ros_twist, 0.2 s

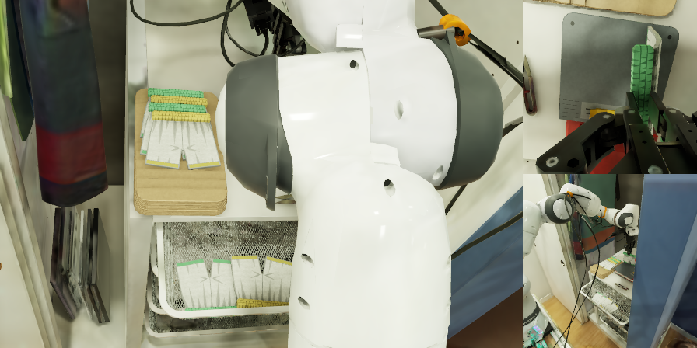R 720 -64 173, -3 -2 -100, 99 14 -3, 17. Camera -10 184 885, 55 -22 -81, -9 -98 20

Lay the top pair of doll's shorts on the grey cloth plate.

twist: {linear: {x: -0.121, y: -0.024, z: -0.098}, angular: {x: -0.01, y: 0.01, z: -0.01}}
gripper: {position: 0.000}
